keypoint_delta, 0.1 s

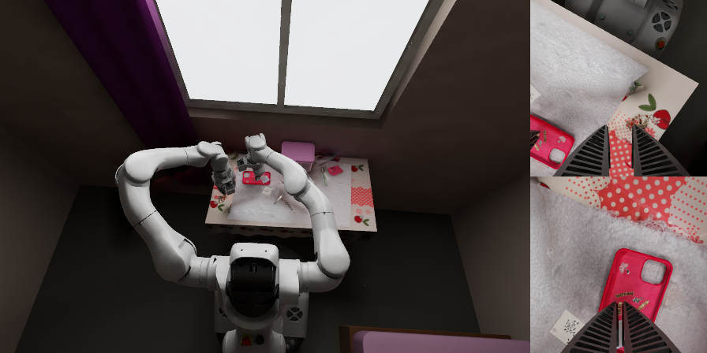R -55 1361 693, 0 100 -1, -26 1 97, 5. L -194 1274 580, 0 100 0, -90 0 -43, 29. Camera 1389, -1 89 46, 100 1 0

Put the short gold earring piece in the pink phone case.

R497502502499500506501500497 L500500500496500498504500502
